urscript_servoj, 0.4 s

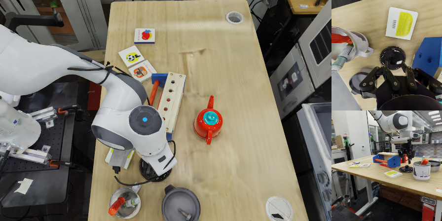R joints -14 15 -5 -116 2 132 -7, 564 -195 66, 0 0 -100, 25 97 0, 53. Camera 588 -392 848, 3 45 -89, 100 -6 1
servoj([-0.2457, 0.2577, -0.0898, -2.0280, 0.0411, 2.3114, -0.1291])
rq_move(101)

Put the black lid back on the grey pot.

servoj([-0.2504, 0.3178, -0.0854, -2.0219, 0.0511, 2.3601, -0.1374])
rq_move(102)
